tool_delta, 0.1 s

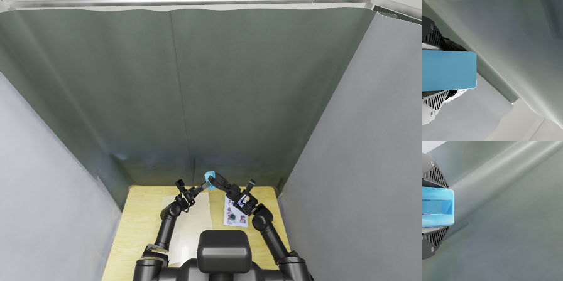R -8 877 567, -80 -26 54, 31 59 75, 54. L -18 907 547, 77 -61 16, -31 -59 -75, 54. Camera 1174, -1 72 69, 100 1 0

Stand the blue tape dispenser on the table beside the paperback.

R500500500500500500481 L500500500500500500512
